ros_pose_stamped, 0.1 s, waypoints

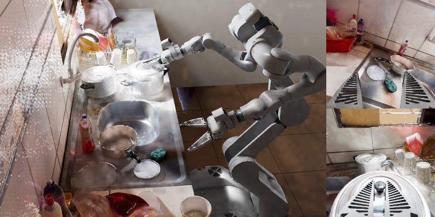R 472 -457 175, 89 -18 -42, -20 -98 -1, 29. L 332 262 177, 92 1 -38, 15 -94 32, 119. Camera 564 1572 1241, -8 -82 -56, -100 10 0
right_pose: {position: {x: 0.4716, y: -0.4574, z: 0.1754}, orientation: {x: 0.839, y: -0.087, z: 0.534, w: 0.052}}
right_gripper: {position: 0.0289}
left_pose: {position: {x: 0.3325, y: 0.2620, z: 0.1774}, orientation: {x: 0.818, y: 0.150, z: 0.548, w: 0.092}}
left_gripper: {position: 0.1192}

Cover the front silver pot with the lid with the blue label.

right_pose: {position: {x: 0.4716, y: -0.4582, z: 0.1510}, orientation: {x: 0.839, y: -0.088, z: 0.534, w: 0.055}}
right_gripper: {position: 0.0136}
